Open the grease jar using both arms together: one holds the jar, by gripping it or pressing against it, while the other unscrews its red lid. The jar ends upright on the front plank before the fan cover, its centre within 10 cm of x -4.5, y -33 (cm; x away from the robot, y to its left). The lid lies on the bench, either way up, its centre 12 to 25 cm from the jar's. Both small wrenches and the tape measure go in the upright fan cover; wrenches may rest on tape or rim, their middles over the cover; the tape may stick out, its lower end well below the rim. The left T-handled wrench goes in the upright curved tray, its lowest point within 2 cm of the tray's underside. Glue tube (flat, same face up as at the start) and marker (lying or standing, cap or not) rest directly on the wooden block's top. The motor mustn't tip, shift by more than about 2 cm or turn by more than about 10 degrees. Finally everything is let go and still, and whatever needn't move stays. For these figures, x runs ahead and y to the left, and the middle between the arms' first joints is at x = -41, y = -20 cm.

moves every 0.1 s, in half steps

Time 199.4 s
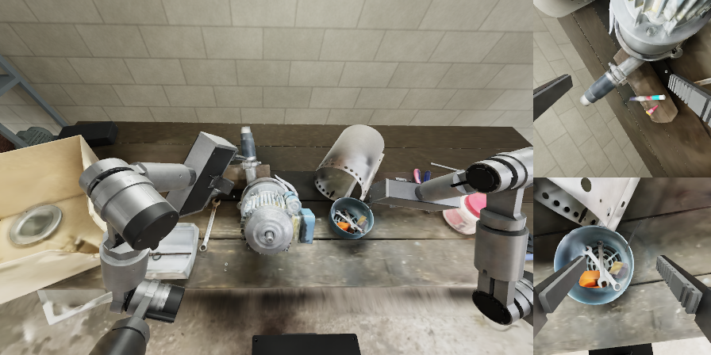C554 R591634324503593536598504482072e616612258 L482607330533575558449566445092e439611262

R545470498499518503527
R512490502500504500514
hold
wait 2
R504502500500502500500e503500501
R517504504499510503500e508500503
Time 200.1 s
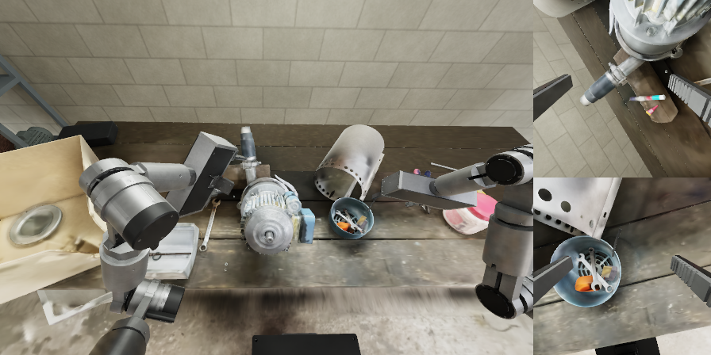C554 R596631325505593536597505475092e618611260 L482607330533575558449566445092e439611262

R534506509496522506500e514498507
R551508513495532509500e520496511
R565510516495542509500e527496512
R578512515496550510500e534496514
R589512515494556511500e539496516
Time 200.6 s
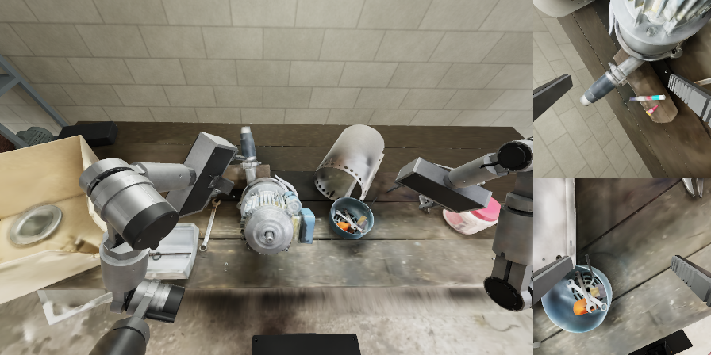C554 R612634328508595529580511441092e625610263 L482607330533575558449566445092e439611262

R599512513495562513500e544492516
R607512511495568513500e548492517
R612512507493572514500e550490516
R614510502495574513500e554488514
R613508496495576513500e555490512
